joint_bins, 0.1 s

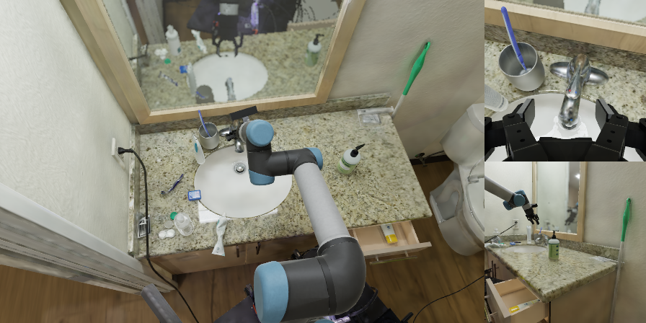R joints -213 -72 94 -146 -81 -11, 241 692 223, 17 54 -82, 95 -32 -2, 62. Camera -154 208 1213, 29 35 -89, 77 -64 0

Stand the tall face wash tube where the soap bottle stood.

138 130 118 141 126 128 185
